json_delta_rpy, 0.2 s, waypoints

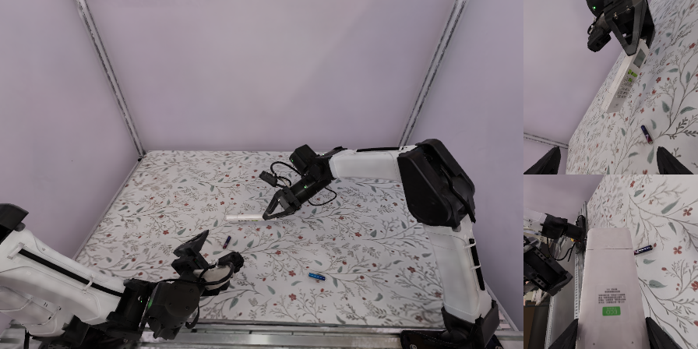R 280 -3 119, -39 80 -45, 62 -13 -77, 54. L 157 123 145, 94 -31 -14, -29 -51 -81, 83. Camera -175 -5 653, 76 3 -65, 3 -100 -2

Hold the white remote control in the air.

{"right": {"position": {"x": 5.4, "y": -11.9, "z": -20.4}, "rotation": {"roll": 1.2, "pitch": -12.7, "yaw": 7.5}, "grip": 0.33}, "left": {"position": {"x": 9.7, "y": -12.1, "z": -5.6}, "rotation": {"roll": -1.8, "pitch": 12.4, "yaw": -7.3}, "grip": 0.86}}
